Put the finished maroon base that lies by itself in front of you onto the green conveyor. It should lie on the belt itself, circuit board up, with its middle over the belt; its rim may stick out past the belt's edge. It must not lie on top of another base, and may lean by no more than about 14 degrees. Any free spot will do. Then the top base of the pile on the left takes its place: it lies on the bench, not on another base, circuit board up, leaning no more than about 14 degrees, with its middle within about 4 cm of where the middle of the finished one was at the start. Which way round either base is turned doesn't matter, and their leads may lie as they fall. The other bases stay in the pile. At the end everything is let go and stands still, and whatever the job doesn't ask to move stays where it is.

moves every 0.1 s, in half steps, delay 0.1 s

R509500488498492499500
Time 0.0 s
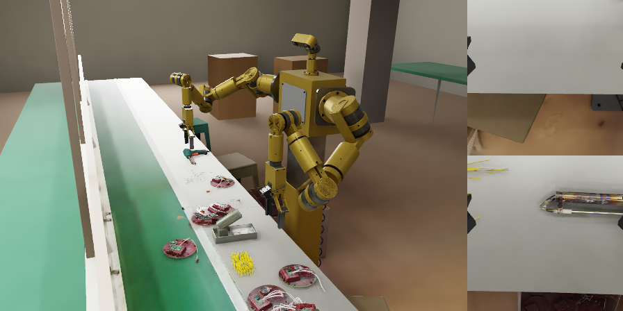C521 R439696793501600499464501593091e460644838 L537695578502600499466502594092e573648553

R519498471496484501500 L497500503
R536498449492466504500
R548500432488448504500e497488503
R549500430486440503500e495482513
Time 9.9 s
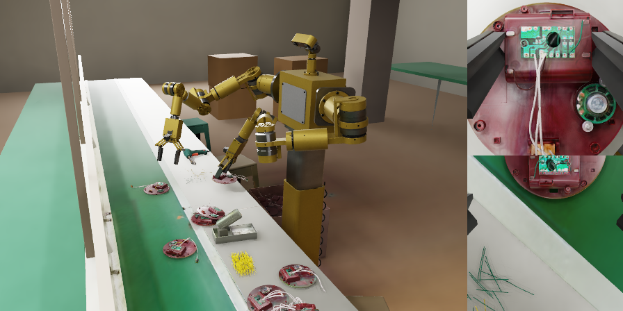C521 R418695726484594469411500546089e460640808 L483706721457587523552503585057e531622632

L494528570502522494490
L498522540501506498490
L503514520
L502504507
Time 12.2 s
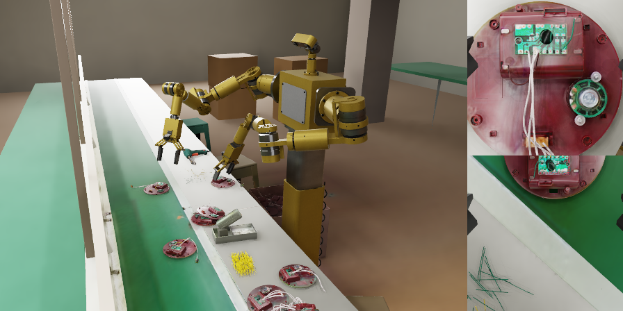C521 R418695726484594469411500546089e460640808 L484715735465589530565500576090e534625641

L532428469
L539424463
L541426457
L529446466
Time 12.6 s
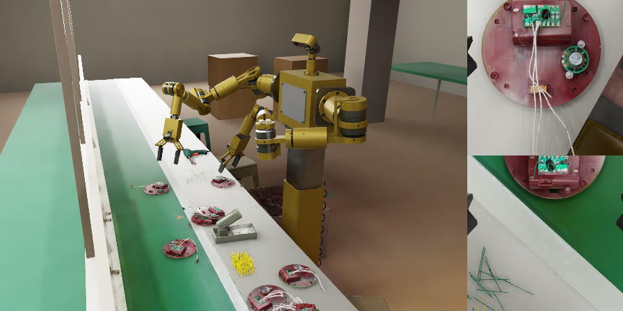C521 R418695726484594469411500546089e460640808 L492702728465589530565500576091e531620633

L516466478
L507484488e496480488
L499494496e498484495
L497498497
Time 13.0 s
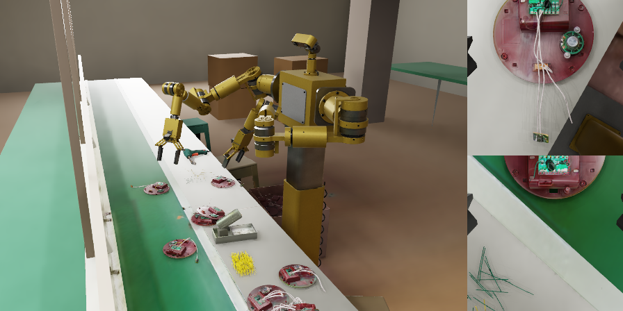C521 R418695726484594469411500546089e460640808 L495695725465589530565500576091e530616629

L498498499
hold
hold
hold
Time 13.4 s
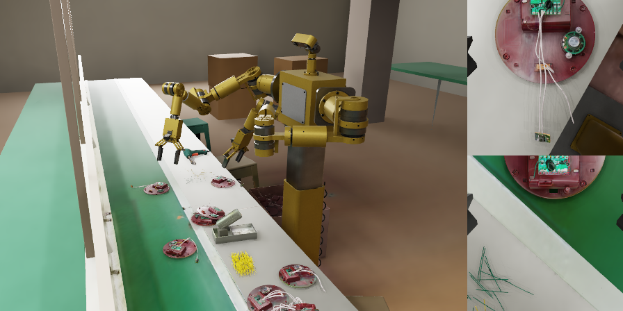C521 R418695726484594469411500546089e460640808 L495695724464589530565500576091e530615628

hold
hold
hold
hold
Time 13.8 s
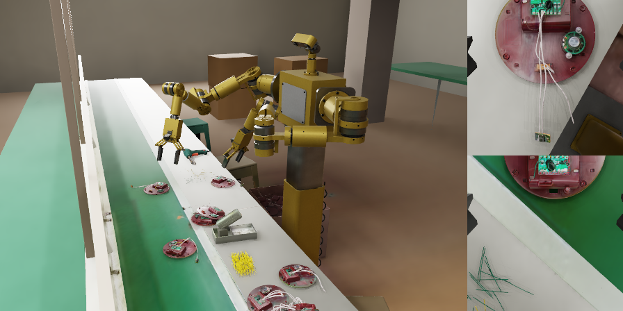C521 R418695726484594469411500546089e460640808 L495695724464589530565500576091e530615628

hold
hold
hold
hold
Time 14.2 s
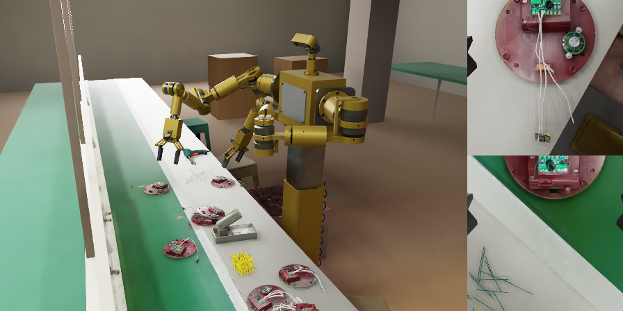C521 R418695726484594469411500546089e460640808 L495695724464589530565500576091e530615628

done
